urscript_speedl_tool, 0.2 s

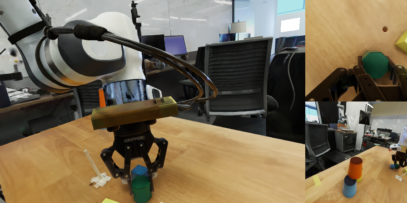R -55 267 313, 5 97 -25, -98 0 -19, 38. Camera 291, -3 27 96, 99 12 0

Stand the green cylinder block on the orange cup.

speedl(in_tool([0.013, 0.002, -0.067, 0.00, 0.00, 0.00]), a=5)
rq_move(254)
